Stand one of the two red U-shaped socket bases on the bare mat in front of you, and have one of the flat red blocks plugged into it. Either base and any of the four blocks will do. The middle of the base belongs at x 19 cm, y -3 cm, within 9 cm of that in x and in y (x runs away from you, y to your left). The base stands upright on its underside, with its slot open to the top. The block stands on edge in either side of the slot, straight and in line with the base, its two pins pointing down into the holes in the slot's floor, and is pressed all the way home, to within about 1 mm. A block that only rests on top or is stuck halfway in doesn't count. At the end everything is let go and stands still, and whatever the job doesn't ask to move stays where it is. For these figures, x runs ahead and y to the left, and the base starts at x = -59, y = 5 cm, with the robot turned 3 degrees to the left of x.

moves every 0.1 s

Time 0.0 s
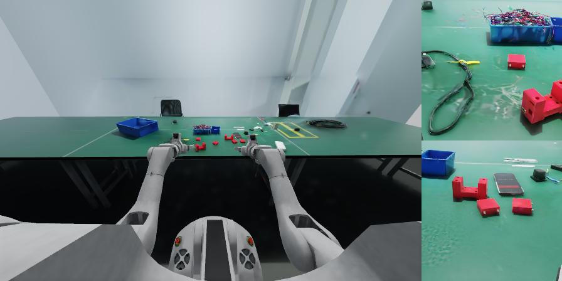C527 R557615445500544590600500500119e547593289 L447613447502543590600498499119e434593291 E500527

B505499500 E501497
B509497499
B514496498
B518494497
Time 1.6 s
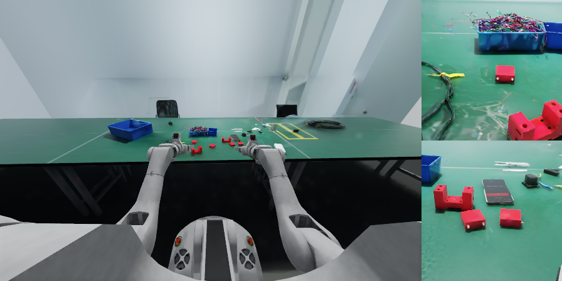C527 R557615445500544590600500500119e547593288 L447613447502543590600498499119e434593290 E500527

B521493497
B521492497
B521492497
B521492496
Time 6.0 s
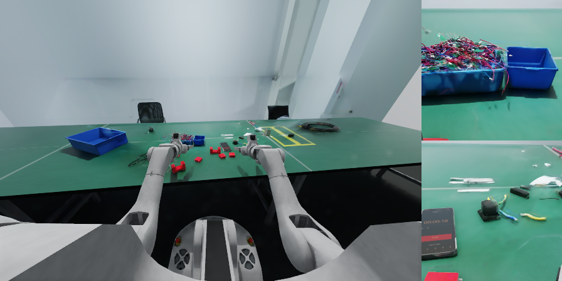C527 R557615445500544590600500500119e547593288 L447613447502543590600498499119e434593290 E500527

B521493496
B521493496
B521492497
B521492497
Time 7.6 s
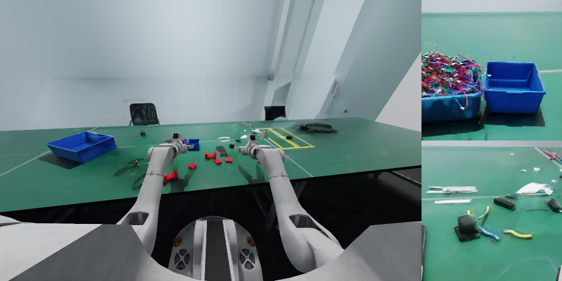C527 R557615445500544590600500500119e547593288 L447613447502543590600498499119e434593290 E500527

B521493497
B521493497
B521493496
B521493496
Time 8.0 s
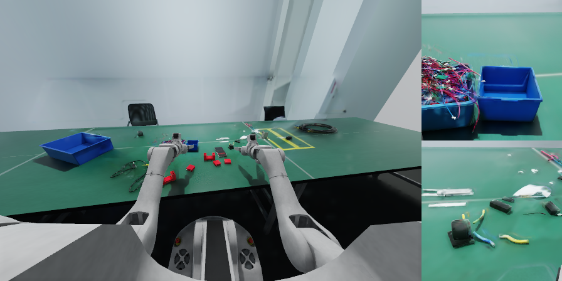C527 R557615445500544590600500500119e547593288 L447613447502543590600498499119e434593290 E500527

B521492496
B521492496
B521492497
B521492497
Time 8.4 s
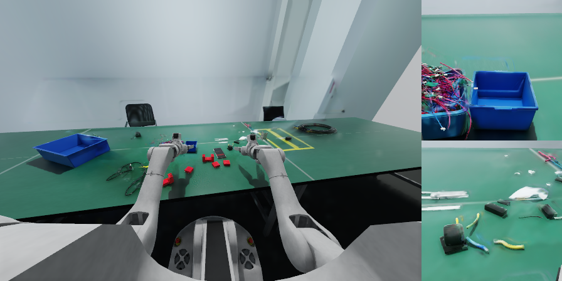C527 R557615445500544590600500500119e547593288 L447613447502543590600498499119e434593290 E500527

B521492497
B521493496
B521493496
B522493496
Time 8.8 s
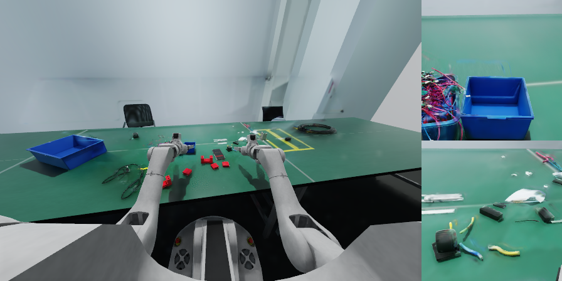C527 R557615445500544590600500500119e547593288 L447613447502543590600498499119e434593290 E500527

B522493497
B522492497
B521492497
B521492496
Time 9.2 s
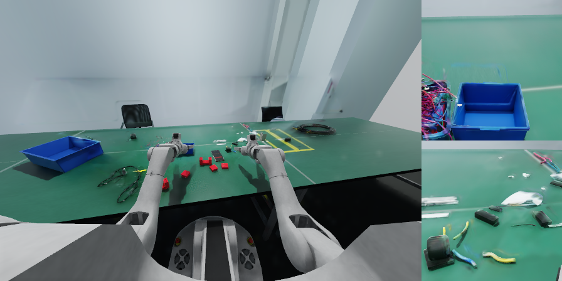C527 R557615445500544590600500500119e547593288 L447613447502543590600498499119e434593290 E500527

B521492496
B521492496
B521493496
B521493497
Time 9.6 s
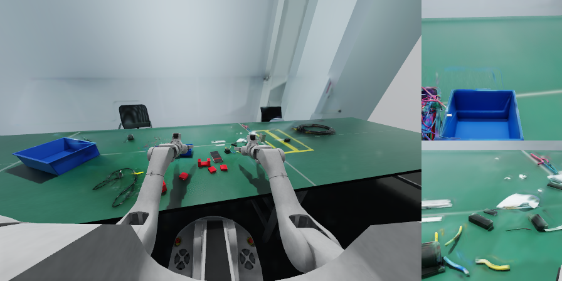C527 R557615445500544590600500500119e547593288 L447613447502543590600498499119e434593290 E500527

B521493497
B521493497
B521492496
B522492496
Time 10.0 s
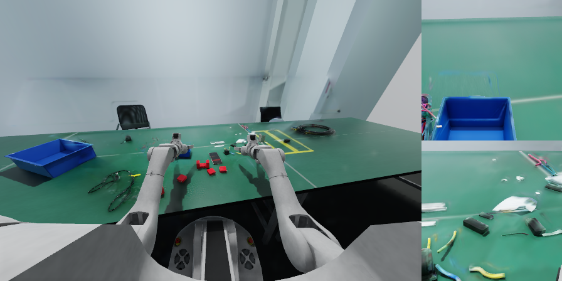C527 R557615445500544590600500500119e547593288 L447613447502543590600498499119e434593290 E500527

B522492496
B522492496
B522492497
B521493497
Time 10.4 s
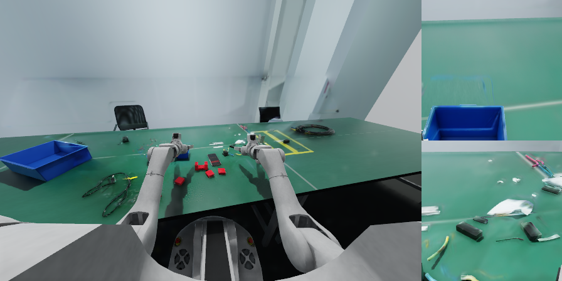C527 R557615445500544590600500500119e547593288 L447613447502543590600498499119e434593290 E500527

B521493497
B516494497
B511496498
B507497499
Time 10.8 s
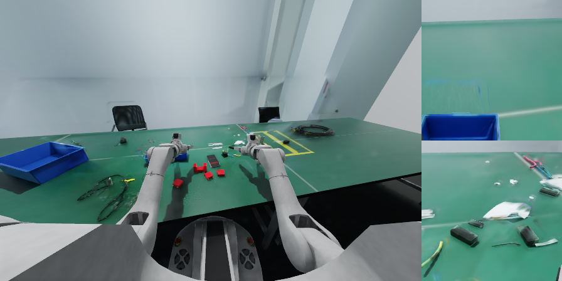C527 R557615445500544590600500500119e547593288 L447613447502543590600498499119e434593290 E500527

hold
hold
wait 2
L496501493500502500500
L492501486500503500500
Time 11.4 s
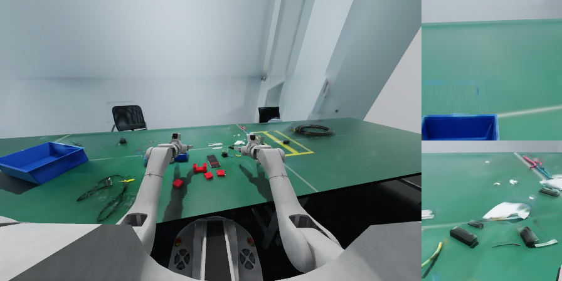C527 R557615445500544590600500500119e547593288 L447612446503542590600498497119e433593290 E500527

L482504469499507500495
L476506455499510500495
L466508444499512502492
L467510438499513502494
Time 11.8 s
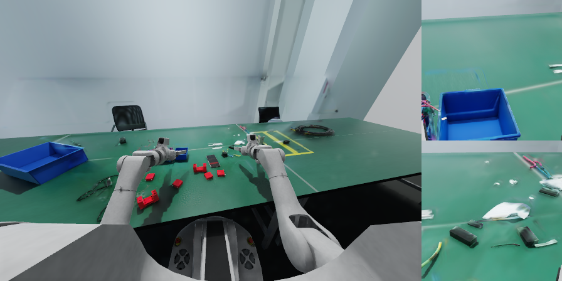C527 R557615445500544590600500500119e547593288 L436613428517542589598497482110e417594272 E500527

L465511436499513502492
L468510437499514502495
L468510437499514502492
L469510437499514502494
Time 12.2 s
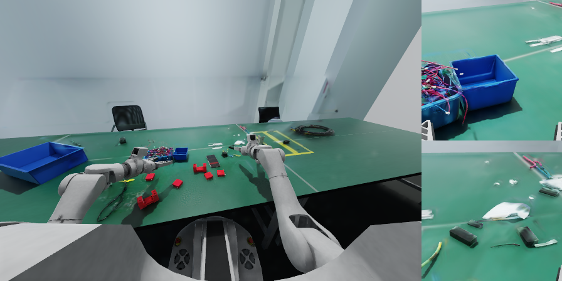C527 R557615445500544590600500500119e547593288 L422614402534543584593498464098e401589249 E500527

L470511436499515502492
L469511436499515501495
L468511437499514501492
L469511438499514501494
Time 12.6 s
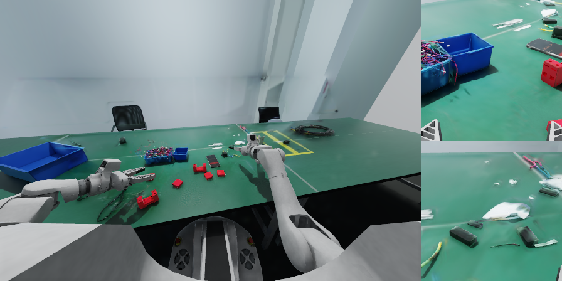C527 R557615445500544590600500500119e547593288 L409617377550543575584499445087e393578232 E500527

L469511437499514501492
L468509438499514501495e480465481
L468508439499514501492e478464488
L466510438499514502494
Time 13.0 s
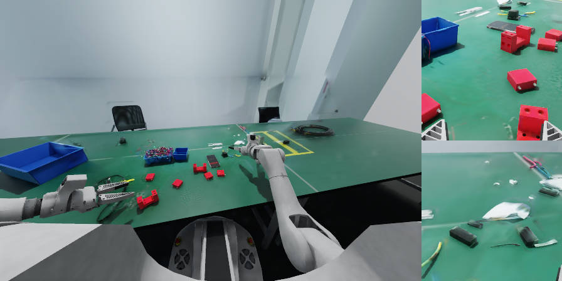C527 R557615445500544590600500500119e547593288 L397619352564543563571499429076e385565227 E500527

L472509447500512502493
L475512452499511503500
L484511466498508503500e478446529
L489510478498506504500
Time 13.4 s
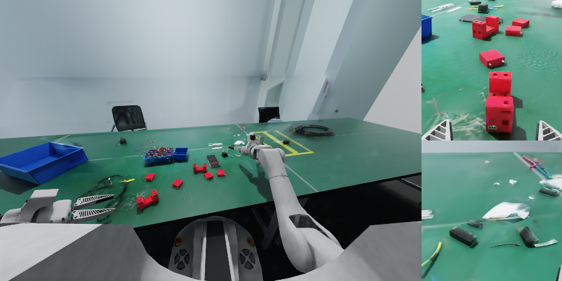C527 R557615445500544590600500500119e547593288 L389622337571544555561500421070e375544233 E500527

L497506490499503502500
L498501497
hold
L500498501
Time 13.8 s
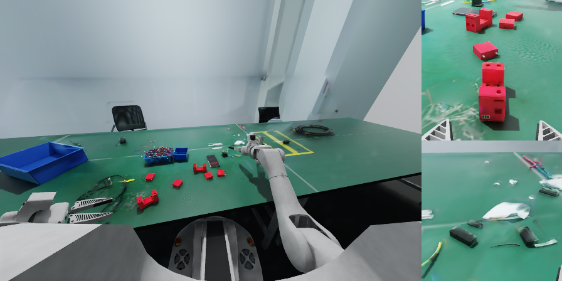C527 R557615445500544590600500500119e547593288 L388623334571546553560499420070e374541235 E500527

L500498502
L500498502e499497505
hold
L499502499
hold
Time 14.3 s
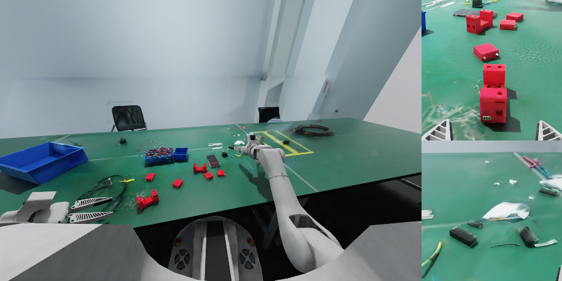C527 R557615445500544590600500500119e547593288 L388623335571545554560500420070e374541236 E500527

hold
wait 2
L506503504
L511506508
L522511516500501500500
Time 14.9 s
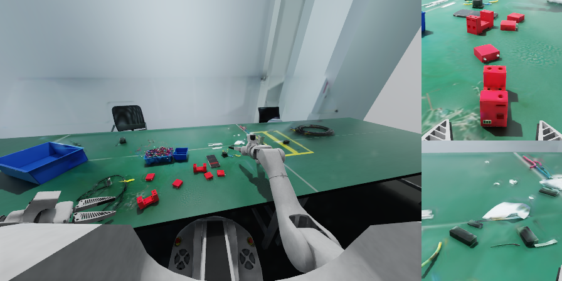C527 R557615445500544590600500500119e547593288 L392625337571545554560500420070e374541237 E500527

L530517523e499500518
L531515525e499500520
L529512523
L523509519
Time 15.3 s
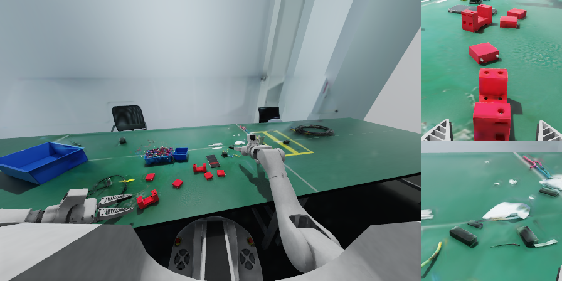C527 R557615445500544590600500500119e547593288 L403631346572545553560500420070e374542242 E500527

L518508516
L512506511
L508503508
L504502504
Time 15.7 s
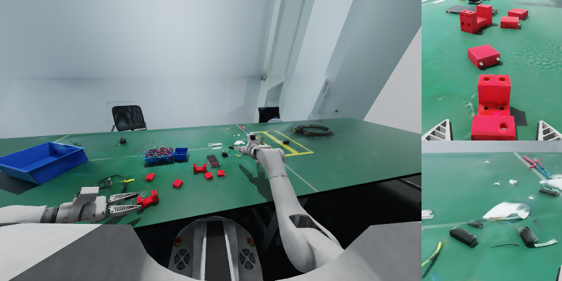C527 R557615445500544590600500500119e547593288 L408633349572545554560500420070e374543245 E500527

L501501501
hold
hold
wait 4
L500501500499501500460
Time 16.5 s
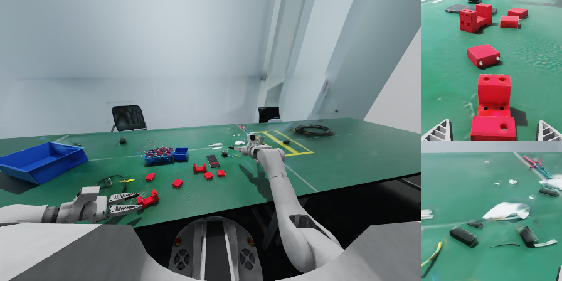C527 R557615445500544590600500500119e547593288 L408634350572545553560500420070e374543245 E500527

L500501500500501500460
L499499501500500500460
L500499500500500500463
L501501500500500500464
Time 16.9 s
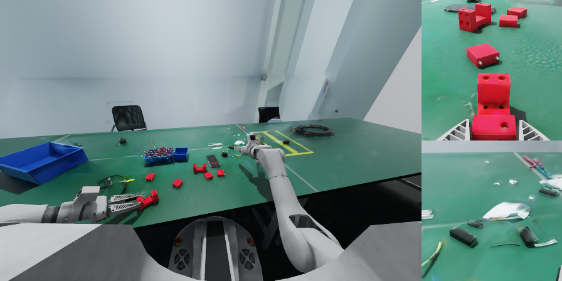C527 R557615445500544590600500500119e547593288 L408634349572545553559500419037e374543245 E500527

L500501500500500500464
hold
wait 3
L504493502500498500490
L508486504500496500490
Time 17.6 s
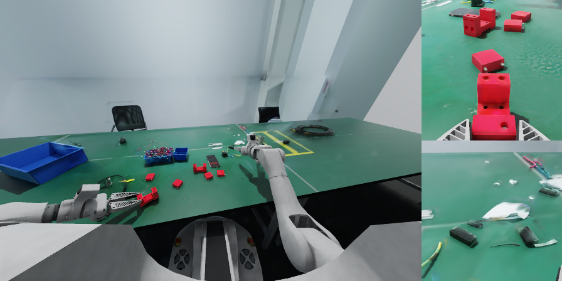C527 R557615445500544590600500500119e547593288 L408631351571545554560502420037e374542244 E500527

L524490504498490499490
L535493507497483499490
L544502502496481499490e506495454
L544505503496480498490e508505461
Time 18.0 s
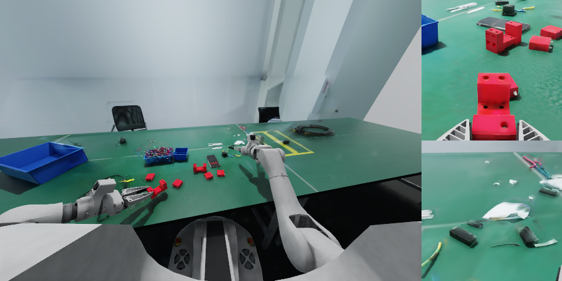C527 R557615445500544590600500500119e547593288 L419626357558545568576502435037e374536231 E500527

L542500510498480498490
L542499512499480499490
L541499513499481499490
L541497515500482500490
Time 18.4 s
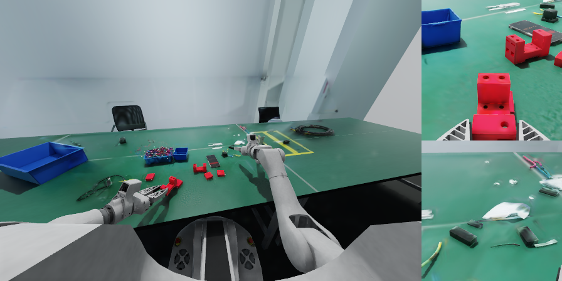C527 R557615445500544590600500500119e547593288 L435627362535546581592499460037e376541226 E500527

L540495518501482500490e505540522
L540492520502482500490e511553529
L537488526503482500490
L535486529503483500490
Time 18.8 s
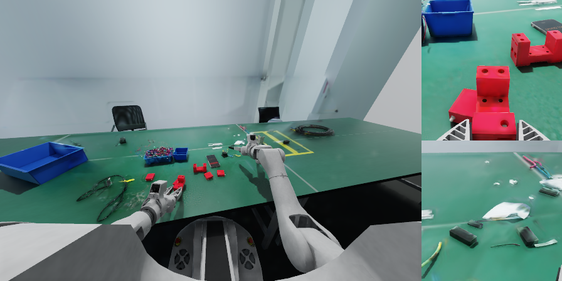C527 R557615445500544590600500500119e547593288 L452631366509548587599500490037e383565237 E500527

L532486529504484500490
L530487528504484500490e566576519
L525494523503486500490e569563510
L524502516501488498490
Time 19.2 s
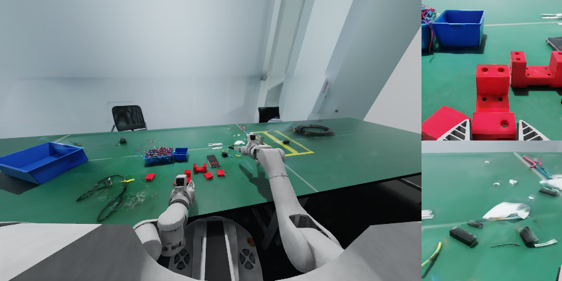C527 R557615445500544590600500500119e547593288 L464630374490545589599501510037e405591245 E500527

L518508510500490498490
L513508509500492499490e544521500
L507507506500495500490e535514490
L506511500
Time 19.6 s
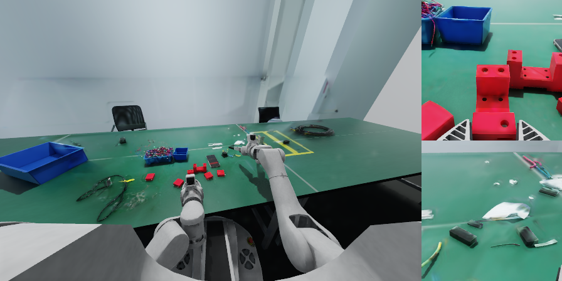C527 R557615445500544590600500500119e547593288 L468633377483545588598500519037e420599246 E500527

L501508498499500500533
L500502499500500500533e505501494
L499500500500500500529e505501495
L500502498499500500507
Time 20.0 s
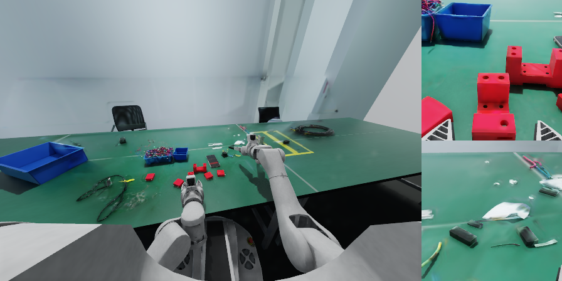C527 R557615445500544590600500500119e547593288 L469633377483545588598500520067e422599244 E500527

L500502499
hold
hold
hold
hold
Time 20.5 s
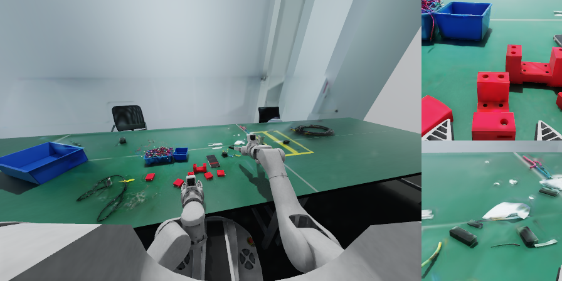C527 R557615445500544590600500500119e547593288 L469634377483545587598500519068e422599244 E500527

hold
L501493494500501500500
L503486489500502500500
L511478492497515499500e486493483
L518475497495528499500e469486489
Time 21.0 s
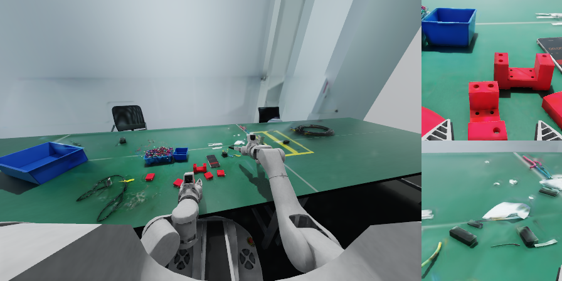C527 R557615445500544590600500500119e547593288 L470628376491547588599500511068e420598241 E500527

L521481504493535501500
L521489513493538502500
L516491523495536503500
L512495528496535505500
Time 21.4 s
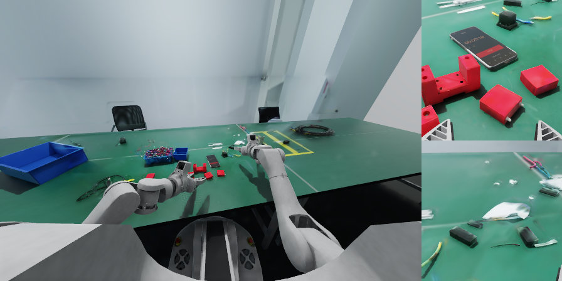C527 R557615445500544590600500500119e547593288 L481624380540556572589497454068e397584255 E500527

L508495531496534506500
L504492535498532506500
L501489540500530506500
L500487543500530505500
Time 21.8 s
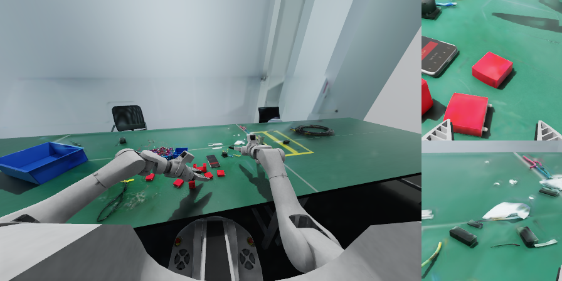C527 R557615445500544590600500500119e547593288 L487629387564565540556496417068e387563284 E500527

L503483545501530505500
L507480546503530505500
L514479541504526503500
L517483535503523502500
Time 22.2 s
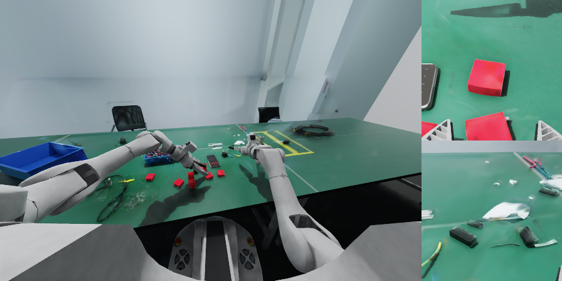C527 R557615445500544590600500500119e547593288 L489629398570570515523497403068e398551308 E500527

L517490523502516501500
L516492517503509500500
L510496507502504500500
L504497502e504491506
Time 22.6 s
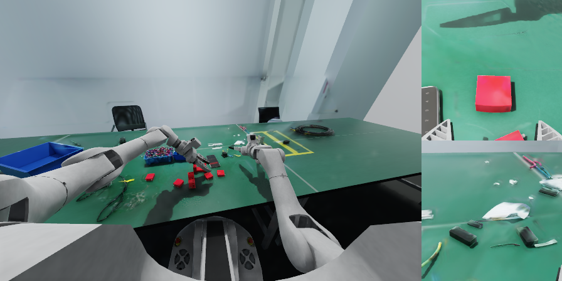C527 R557615445500544590600500500119e547593288 L494628404571571505508499400068e410546320 E500527

L501498500e500492503
L499494504
L501495502
L502496501
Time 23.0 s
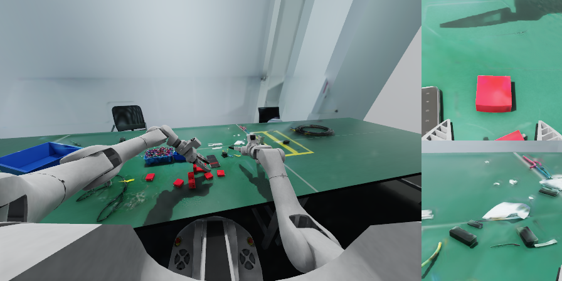C527 R557615445500544590600500500119e547593288 L494627404570571505508500400068e410544320 E500527

hold
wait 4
L506506501
L512512502
L522522502
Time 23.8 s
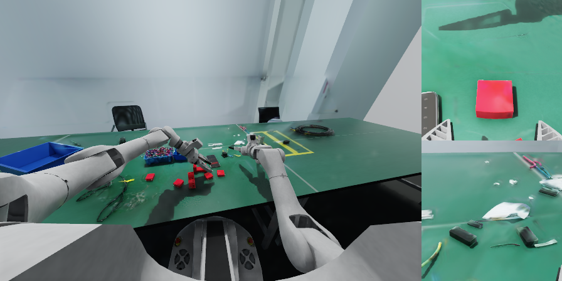C527 R557615445500544590600500500119e547593288 L498630405571570505508500400068e413545322 E500527

L529530501
L528527500e528503511
L523522499e526500510
L514510504
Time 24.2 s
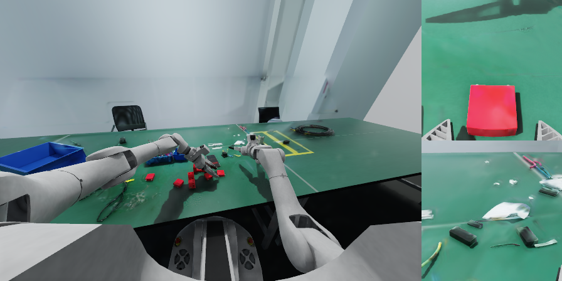C527 R557615445500544590600500500119e547593288 L507640405570571505507500400068e421547325 E500527

L510506502
L505503501
L501502501
hold
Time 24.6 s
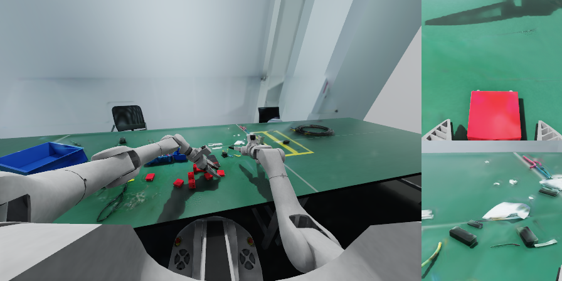C527 R557615445500544590600500500119e547593288 L509641406571570505508500400068e424547326 E500527

hold
hold
hold
L500501499500501500460
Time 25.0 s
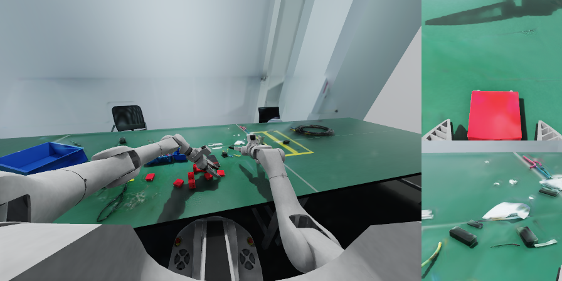C527 R557615445500544590600500500119e547593288 L509641406571570505508500400068e424547326 E500527

L500501499500501500460
L500500500500500500460
L500500500500500500460
L499501500500500500460
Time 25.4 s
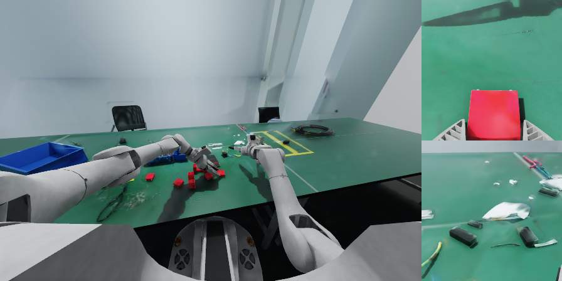C527 R557615445500544590600500500119e547593288 L509641405571570505507500400044e424547326 E500527

L499501501499500500460
hold
hold
hold
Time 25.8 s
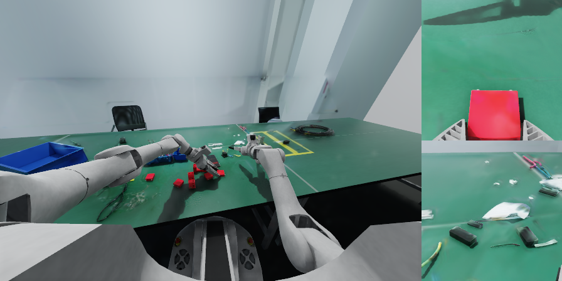C527 R557615445500544590600500500119e547593288 L509641405571570504507499400044e424547326 E500527

hold
L499492500503502500490
L499483499505504500490
L493471498514513501490
L487462497522521502490
